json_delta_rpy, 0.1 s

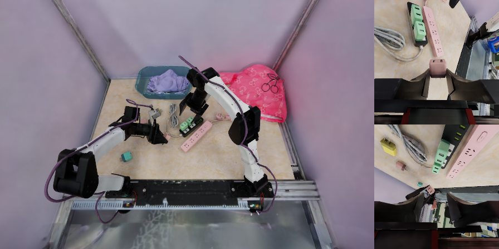R 325 1 169, -10 34 -94, -54 -81 -23, 66. L 235 119 109, 12 -87 -48, -74 -40 54, 41. Camera -107 -21 856, 49 3 -87, 0 -100 -3

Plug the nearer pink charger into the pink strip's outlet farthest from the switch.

{"right": {"position": {"x": -8.1, "y": 5.6, "z": 2.7}, "rotation": {"roll": 2.8, "pitch": 0.7, "yaw": 2.6}}, "left": {"position": {"x": -0.2, "y": -5.0, "z": -0.2}, "rotation": {"roll": -1.8, "pitch": -1.4, "yaw": -3.2}, "grip": 0.31}}
